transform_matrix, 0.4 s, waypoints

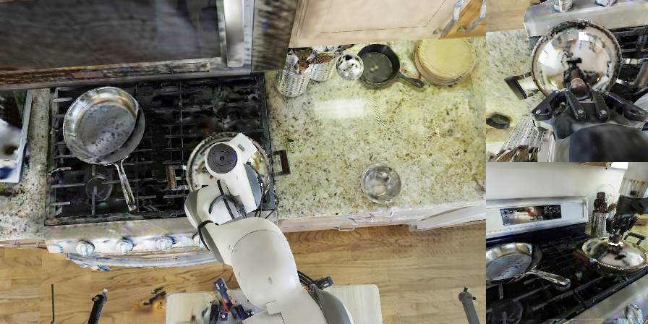R 498 117 161, 18 -1 -98, 8 100 0, 42. Camera 190 93 1421, 25 -2 -97, -5 -100 0
matrix: -0.981 0.079 0.175 0.498 0.078 0.997 -0.012 0.117 -0.176 0.002 -0.984 0.161; gripper: 0.042

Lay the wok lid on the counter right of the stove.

matrix: -0.982 0.078 0.174 0.499 0.077 0.997 -0.011 0.110 -0.174 0.003 -0.985 0.214; gripper: 0.002
